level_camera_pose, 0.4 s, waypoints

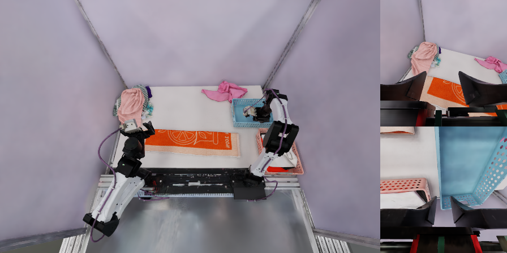R 437 862 515, -13 98 13, 3 -13 99, 36. L -280 699 395, -19 4 98, 97 -15 19, 89. Camera 986, -2 88 48, 100 3 0
R609715379487598513503487599036 L430675349481504598597485519089

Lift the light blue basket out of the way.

R607724377487598513503487599036
